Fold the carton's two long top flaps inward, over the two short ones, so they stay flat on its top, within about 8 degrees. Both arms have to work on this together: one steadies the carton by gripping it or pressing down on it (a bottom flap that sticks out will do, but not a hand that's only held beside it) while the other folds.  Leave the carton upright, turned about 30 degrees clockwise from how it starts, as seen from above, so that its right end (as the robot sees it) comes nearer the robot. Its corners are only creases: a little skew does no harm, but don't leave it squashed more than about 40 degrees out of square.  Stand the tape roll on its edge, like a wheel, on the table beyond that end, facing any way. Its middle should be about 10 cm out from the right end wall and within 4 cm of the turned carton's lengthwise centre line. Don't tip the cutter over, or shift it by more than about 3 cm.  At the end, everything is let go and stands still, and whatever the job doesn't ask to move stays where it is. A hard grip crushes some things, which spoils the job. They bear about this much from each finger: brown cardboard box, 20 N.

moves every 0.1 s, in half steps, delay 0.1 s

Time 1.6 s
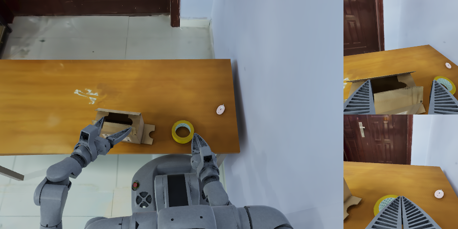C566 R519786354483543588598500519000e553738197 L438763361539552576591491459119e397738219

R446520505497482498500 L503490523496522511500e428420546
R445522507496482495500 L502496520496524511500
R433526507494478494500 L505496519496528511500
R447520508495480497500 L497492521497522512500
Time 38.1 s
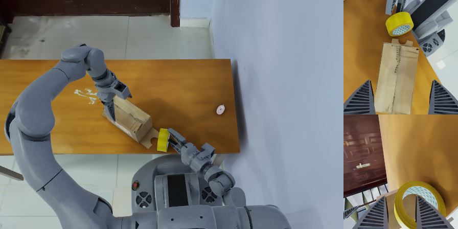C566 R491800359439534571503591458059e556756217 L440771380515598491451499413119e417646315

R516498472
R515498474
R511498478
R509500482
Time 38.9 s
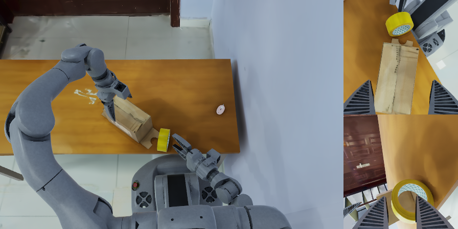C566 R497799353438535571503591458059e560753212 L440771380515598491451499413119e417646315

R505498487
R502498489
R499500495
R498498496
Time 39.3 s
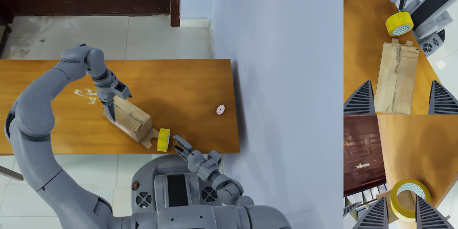C566 R498799351438535571503591458059e561752210 L440771380515598491451499413119e417646315

R498498496
R498500496
R498500496
hold
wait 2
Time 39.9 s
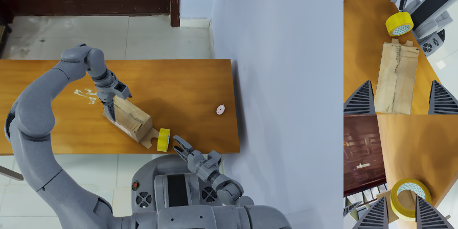C566 R497799351438535571502591458059e561752210 L440771380515598491451499413119e417646315

hold
hold
hold
hold
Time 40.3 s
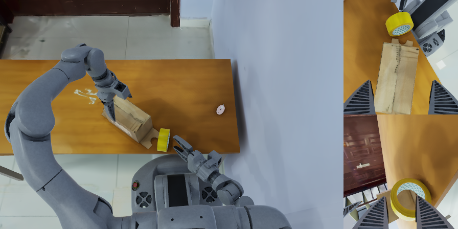C566 R497799351438535571502591458059e561752210 L440771380515598491451499413119e417646315

hold
hold
hold
hold
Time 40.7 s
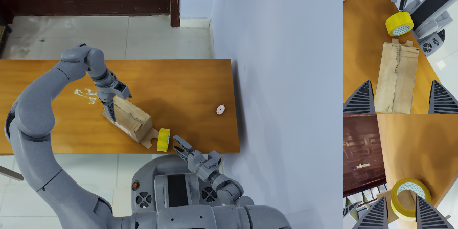C566 R497799351438535571502591458059e561752210 L440771380515598491451499413119e417646315

hold
hold
hold
hold
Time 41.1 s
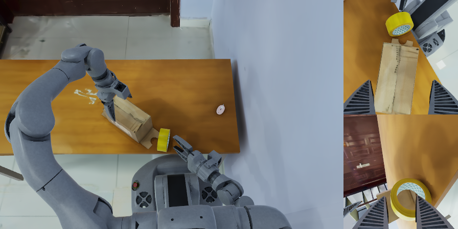C566 R497799351438535571502591458059e561752210 L440771380515598491451499413119e417646315

done
